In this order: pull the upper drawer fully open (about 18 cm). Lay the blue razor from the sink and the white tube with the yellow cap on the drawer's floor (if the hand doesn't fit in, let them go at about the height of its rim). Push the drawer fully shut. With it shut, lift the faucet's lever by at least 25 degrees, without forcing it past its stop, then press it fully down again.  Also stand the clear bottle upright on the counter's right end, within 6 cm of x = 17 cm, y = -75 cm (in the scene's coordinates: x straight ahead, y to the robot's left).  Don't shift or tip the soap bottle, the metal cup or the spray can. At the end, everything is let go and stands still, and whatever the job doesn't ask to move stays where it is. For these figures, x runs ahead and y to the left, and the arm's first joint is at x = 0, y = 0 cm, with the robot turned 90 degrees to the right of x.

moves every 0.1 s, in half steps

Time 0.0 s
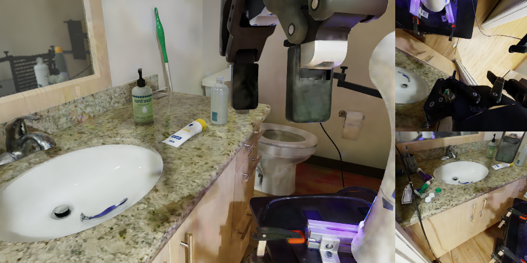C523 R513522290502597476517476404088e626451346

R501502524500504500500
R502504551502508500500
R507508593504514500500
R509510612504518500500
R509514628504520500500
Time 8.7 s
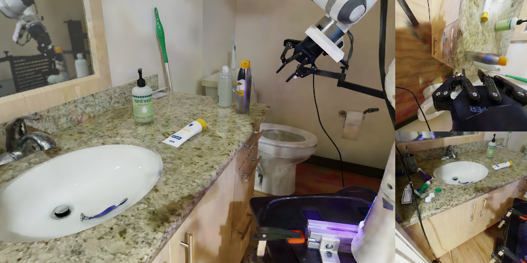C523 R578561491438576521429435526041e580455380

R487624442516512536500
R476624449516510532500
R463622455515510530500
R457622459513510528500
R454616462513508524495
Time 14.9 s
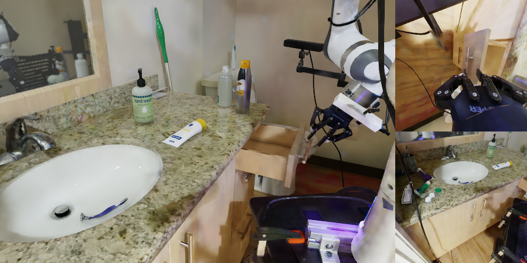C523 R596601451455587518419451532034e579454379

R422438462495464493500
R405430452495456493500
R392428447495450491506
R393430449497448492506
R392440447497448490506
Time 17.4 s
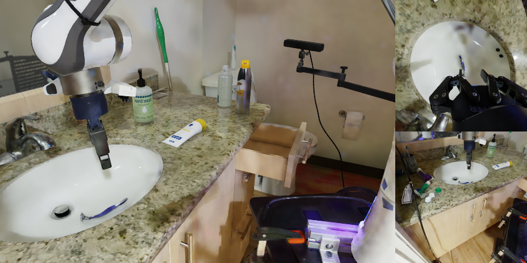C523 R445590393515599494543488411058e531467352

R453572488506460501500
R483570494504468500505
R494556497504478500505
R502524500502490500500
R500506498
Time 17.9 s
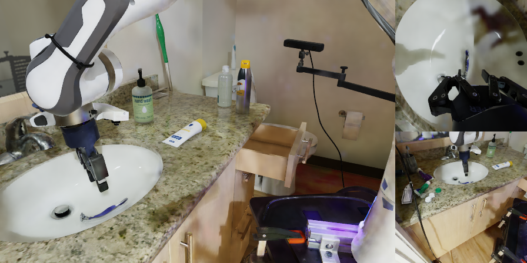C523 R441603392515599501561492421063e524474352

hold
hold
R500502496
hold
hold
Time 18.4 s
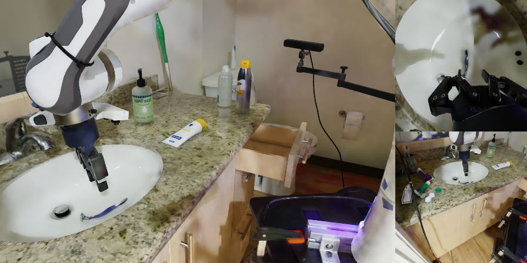C523 R441603392515599501561491421063e524474352

hold
hold
R502522502492500503488
R503544504483500506488
R505568511477500507474
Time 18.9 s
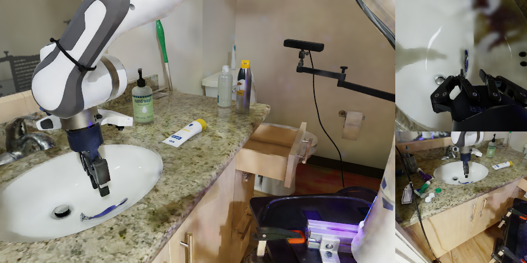C523 R443609393513599493561487422051e524477355

R505572509477502507484
R500562498485502504482
R501552494494500503491
R499534490
R499526494
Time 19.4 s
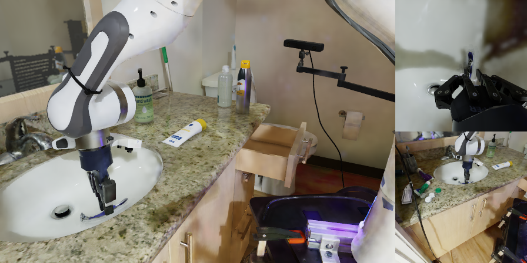C523 R444623392510598484560481423032e521485362

R500512500500500502468
R498506500500500502468
R500500500500500500471
R502500500500498500481
R500500500500498500488
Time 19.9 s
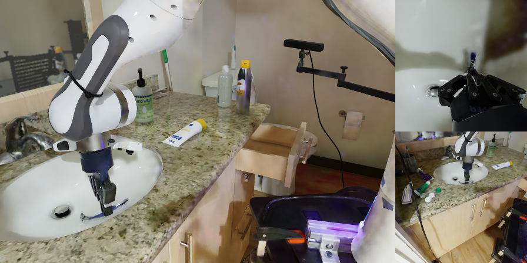C523 R443624392510598484561481423012e521485362

R500500500500500500488
R500480504500506500488
R497460508500510500490
R504422515502518500490
R512402520502524500490
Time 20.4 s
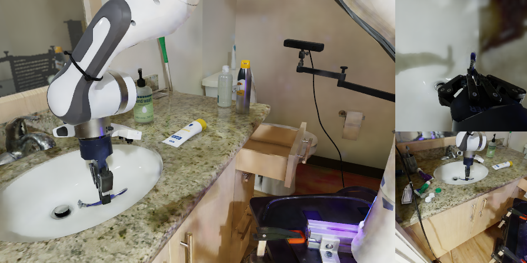C523 R443616394508598483554482418012e523481362

R533386526504530500490
R551382532504534498490
R570388537504536498490
R578396538504536498490
R588412539504536498490
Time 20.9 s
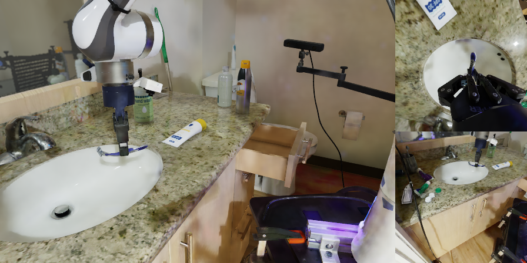C523 R458584405503599485522485404012e542459357

R594418539504536498490
R604428541504536498490
R610434541506536497490
R618446542504536497490
R620450543504536497490
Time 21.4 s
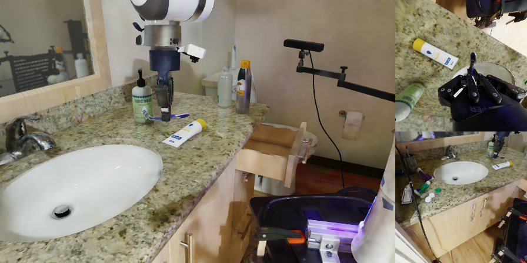C523 R482568415501599488492489401012e561447353

R624460543504536498490
R626464543504536497490
R628474540504534497490
R628478544504534497490
R628484542502534496490
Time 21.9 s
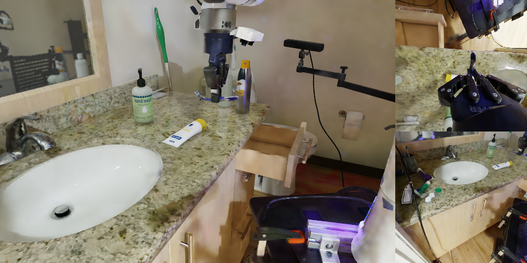C523 R518559428500600492456492411012e584442348

R628486544502534496490
R626494545503536494490
R625500549503538494490
R623514553502540496490
R620524557502540496490
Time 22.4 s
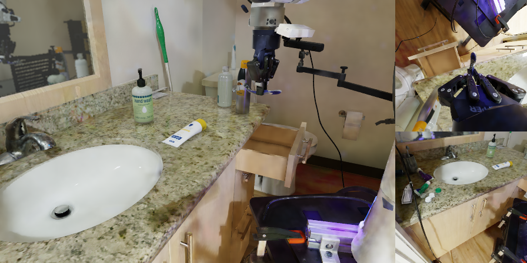C523 R552559441500600493427496432012e592442347

R602548557503538494490
R584564558501538494490
R550590556500534496490
R534604554500530498490
R513604542500522500490
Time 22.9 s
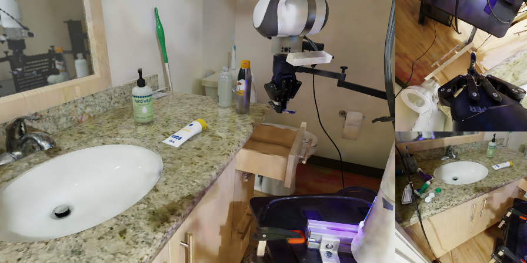C523 R568577453502600493410499457012e580445360

R504592535498516502490
R491578521497510506490
R486578516499504506490
R481580508501492508490
R479578504501484512490
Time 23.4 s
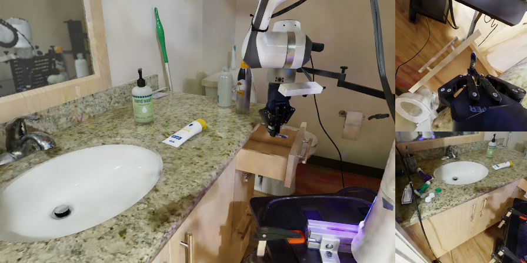C523 R566602458498600491408495460012e566456378

R482568500502476518490
R484562498504468521490
R485558492505458523490
R483560490505450525490
R485556490501452526490
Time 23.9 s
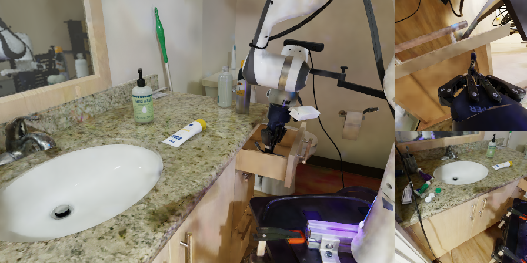C523 R563618455483598490431480430012e569464388

R489550493499454524490
R488534497498468518490
R490522499499480512490
R494508499500490504490
hold
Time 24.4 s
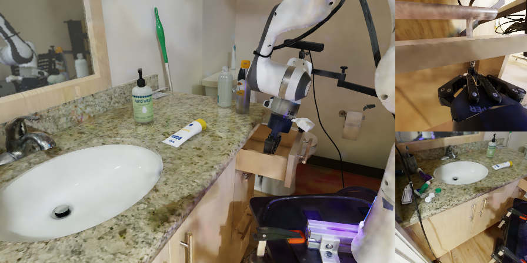C523 R561624454474595483450472418012e573469395

hold
hold
hold
R500498500500500500516
R500498500500500500516
R502498500500500500516
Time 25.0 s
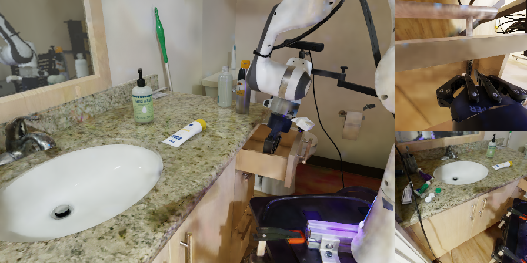C523 R561624454475595484450473418020e573469395

R502498500500500500508
R506472503503500492500
R507448505506498487500
R509414505511498477500
R513404506511500473500
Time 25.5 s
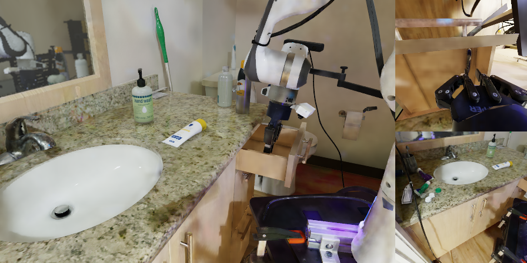C523 R562615456483598488449480416028e571462388

R520392502509514475500
R520382500506528481500
R505404493503540488509
R481428488501548494509
R433460484500558496514
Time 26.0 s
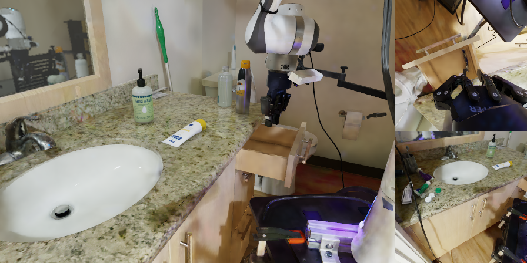C523 R563589455495600495425493434037e574449368

R403464484502566496507
R380466480502568496513
R383472482502566496507
R432484492500540496508
R427482491500542496510
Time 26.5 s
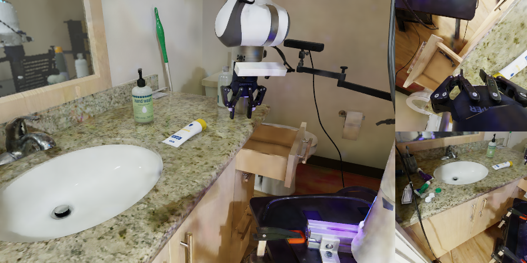C523 R536581451496600499402496482052e570447361

R411478489498562496507
R365470480500570496515
R365474480499570494508
R391478489499566494513
R395474489498562496506
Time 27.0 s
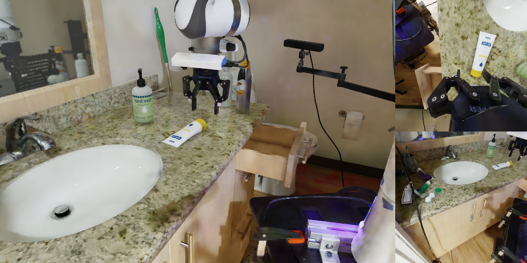C523 R508575446499600500409499542069e562449359

R419480490498544498507
R446488494498530498500
R482496502498514500500
R492498503
hold
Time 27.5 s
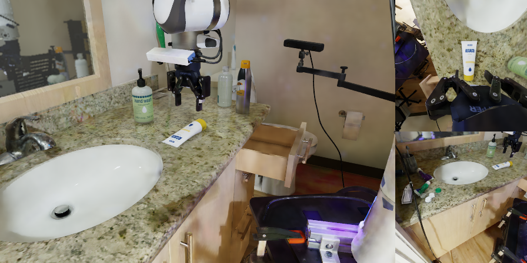C523 R496572445500600499422501562076e556451358

hold
hold
hold
R498528502500498500500
R496556502500494500500
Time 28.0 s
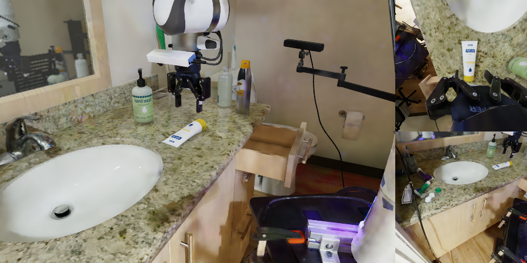C523 R496575445501600499421501561076e555452359

R494578503502494500500
R494578503
R496558502500498502494
R498548502500498502494
R498524502500498500460
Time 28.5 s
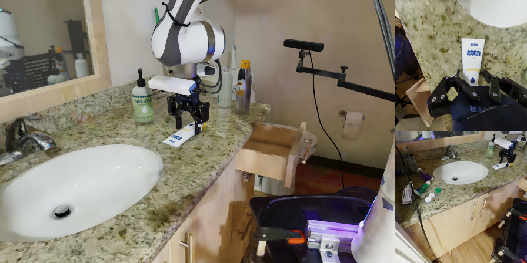C523 R495591445500600499420501559070e547458363

R498508500500500500460
R498496500500500500460
R500498498500500500460
R500500500500500500460
R500500500500500500460
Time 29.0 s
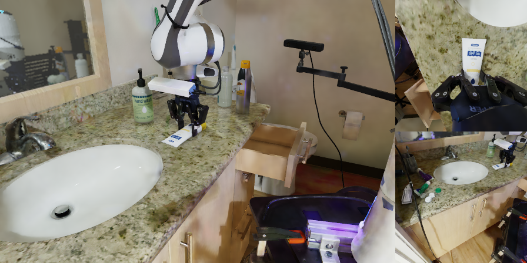C523 R495592445500600499419501559047e546458363

R500500500500500500460
R502476500500498500460
R504452500
R521440507
R537448510500498500490
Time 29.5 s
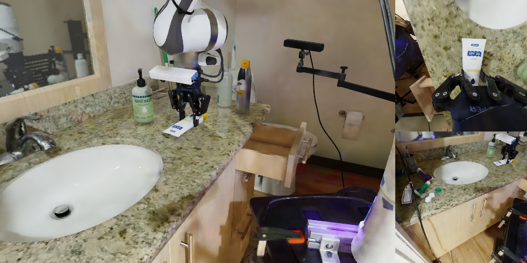C523 R497583446500600499419501558047e551455362

R570480524500494500490
R591496533500494500490
R618506544500494500490
R621506549502494500490
R623506547500494502490
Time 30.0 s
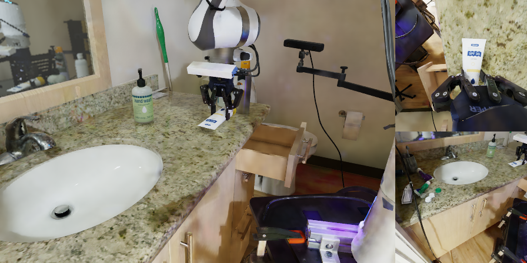C523 R524583456501600499416501554047e559452365

R623506547500494502490
R623506547500494502490
R619508549502494500490
R619510549502494500490
R619510549500494500490
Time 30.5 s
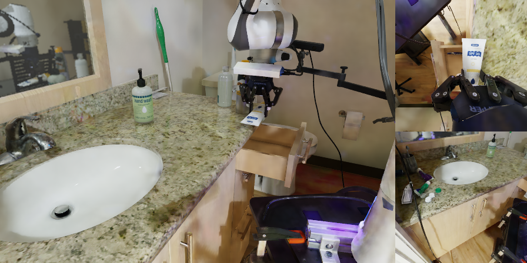C523 R557585468501600500413501549047e565453372

R609512547500494502490
R603516545500494502490
R574534535
R551548526
R522564519500498500490
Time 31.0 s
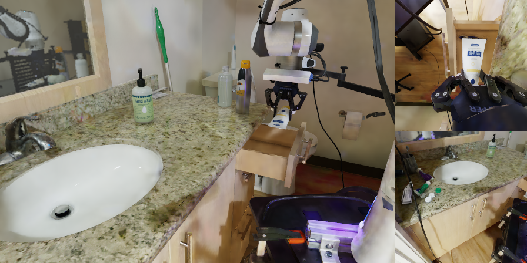C523 R578594476501600499411501546047e567459382

R512568514
R501568508
R497568508
R497556506
R497546506
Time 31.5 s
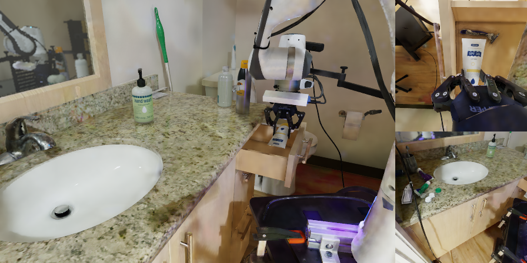C523 R579611477501600499411502546047e564468391

R497518506502500502514
R498504504502500502510
R500496504502500502510
hold
hold
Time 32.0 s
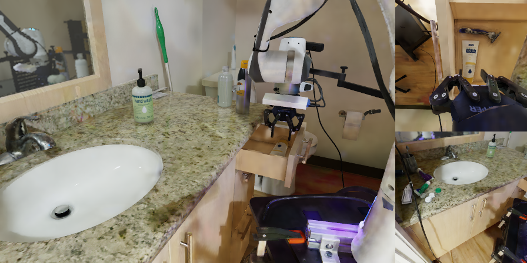C523 R579612478500600499411501546057e564469392

hold
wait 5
R500476498
R500450496
R510422487
R515414480
